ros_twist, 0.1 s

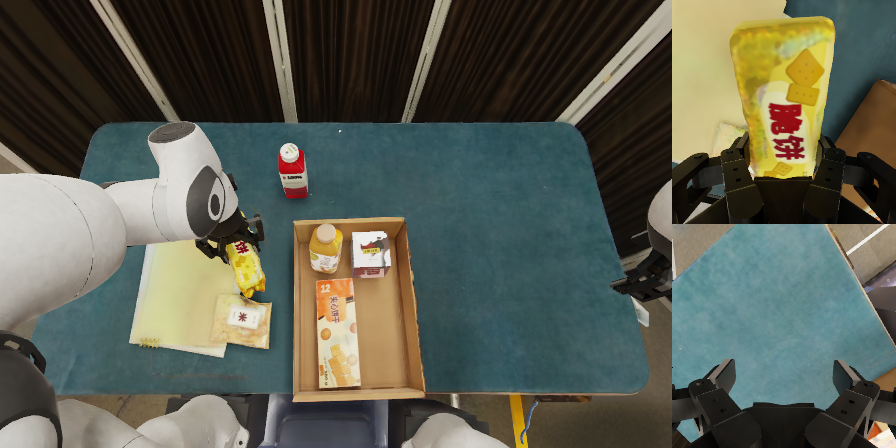R 332 -458 321, 0 0 -100, -85 53 0, 85. L 362 211 105, -28 -14 -95, 43 -90 0, 53. Camera 154 -7 870, 36 2 -93, 7 -100 1

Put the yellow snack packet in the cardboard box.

right_twist: {linear: {x: 0.000, y: 0.000, z: 0.000}, angular: {x: 0.00, y: 0.00, z: 0.00}}
right_gripper: {position: 0.085}
left_twist: {linear: {x: 0.000, y: 0.000, z: 0.000}, angular: {x: 0.00, y: 0.00, z: 0.00}}
left_gripper: {position: 0.053}
